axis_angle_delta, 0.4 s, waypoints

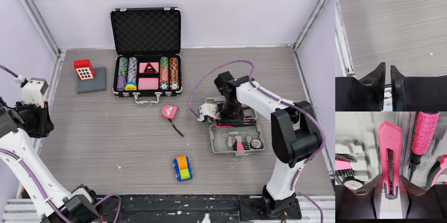R 312 -217 57, 1 1 -100, 100 7 1, 23. L 201 391 274, 65 -11 -75, -16 -99 0, 10. Camera -156 19 971, 49 2 -87, 0 -100 -2

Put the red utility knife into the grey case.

right position: -0.8 -0.3 -2.1; rotation: -0.54 0.84 0.05 1.6; gripper: 1.1
left position: 0.0 -0.1 0.0; rotation: -0.89 -0.25 -0.38 0.1; gripper: 1.0
